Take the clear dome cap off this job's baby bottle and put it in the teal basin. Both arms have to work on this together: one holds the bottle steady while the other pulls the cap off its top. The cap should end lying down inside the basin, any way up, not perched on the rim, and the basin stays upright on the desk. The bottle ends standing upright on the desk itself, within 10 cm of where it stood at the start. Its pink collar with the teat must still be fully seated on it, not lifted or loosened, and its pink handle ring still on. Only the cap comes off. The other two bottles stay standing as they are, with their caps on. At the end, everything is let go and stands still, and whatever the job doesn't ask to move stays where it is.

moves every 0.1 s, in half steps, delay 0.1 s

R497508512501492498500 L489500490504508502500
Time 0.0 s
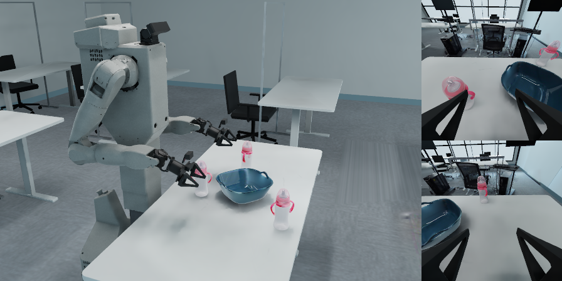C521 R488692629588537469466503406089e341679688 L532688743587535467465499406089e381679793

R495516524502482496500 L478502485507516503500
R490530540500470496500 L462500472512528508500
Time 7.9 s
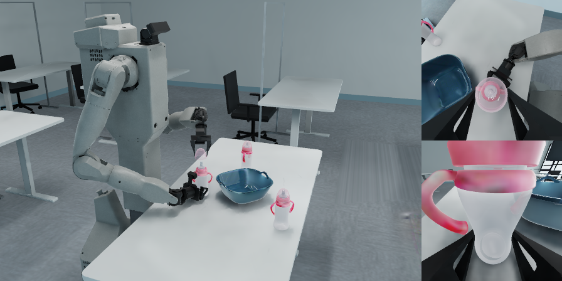C521 R488733695559517579580500440065e355683655 L486686692499577436400501503058e426684808

L496502500
L498502504
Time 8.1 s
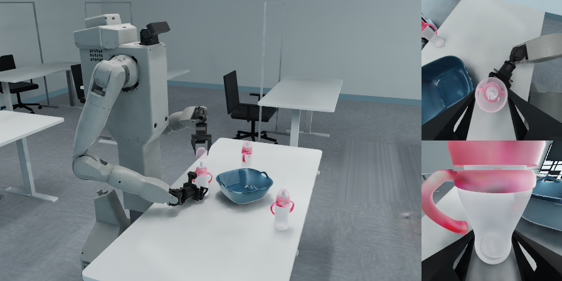C521 R488733695559517579580500440065e355683655 L486685691499576435400501502058e425684806

L500502504
L500504504
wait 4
R500498500500500500526 L526502497
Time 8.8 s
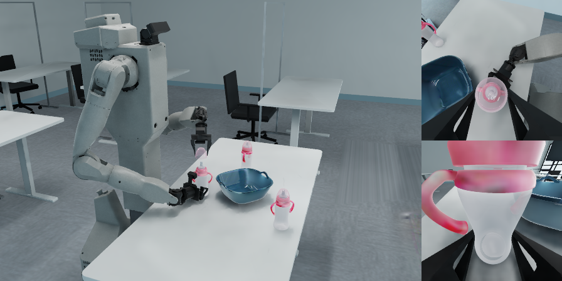C521 R488733695559517579580500440065e355683655 L486686691499576435400500502058e425684806

R500496500500500500526 L551504490
R500496500500500500523 L571506485500504500490e542510453
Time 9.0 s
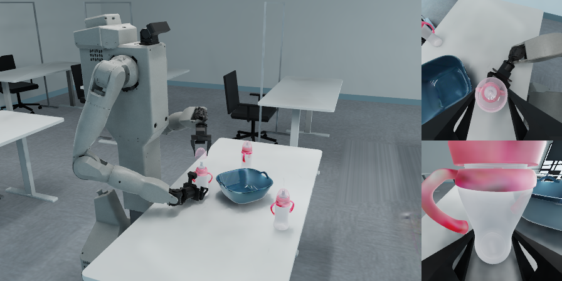C521 R488734695559518579580500440076e355683655 L486687691497576436400499503058e426684806

R501486503503500497505 L587498483e547512442
R503486503 L583498477496504498490
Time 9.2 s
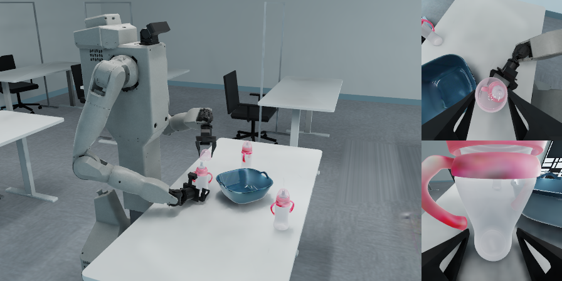C521 R488735694559519579580500440089e355683655 L494688691497577437400499504058e430685803

R503486503 L551496480
R499488497 L553504485498504499490
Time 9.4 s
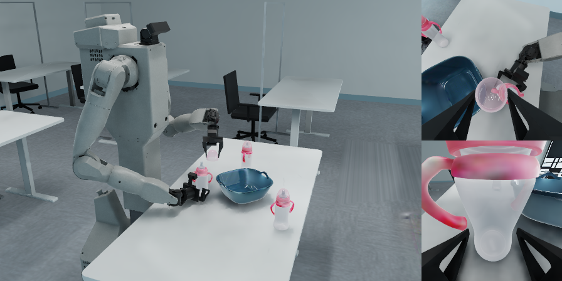C521 R488735694559519579580500440089e355683655 L501688689496577436400499506058e435685798

R493490490 L565508484501504498490e532504451
R490492489 L576516483500504500490e540504443
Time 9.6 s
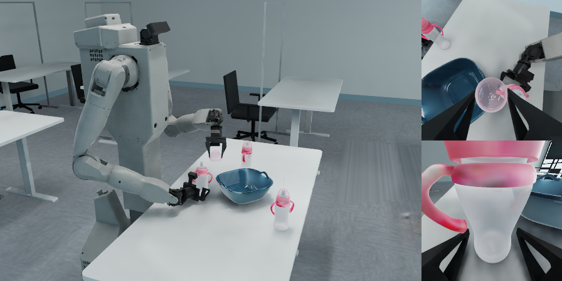C521 R488733695559518579580500440089e355683655 L505689688494577436400499508058e438685796

R489498490 L558502480
R485498484 L549510481498504499490
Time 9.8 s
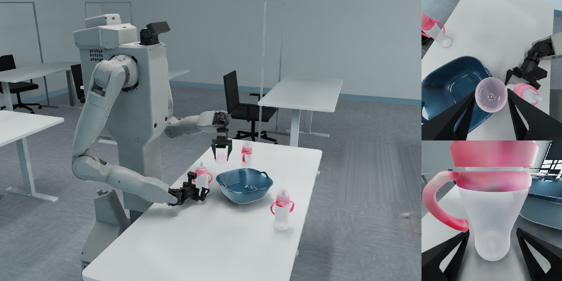C521 R487733694559518579580500440089e354683654 L513691687494577436400499509058e441686791

R482494481 L559522483498506499490
R479494475 L571538485
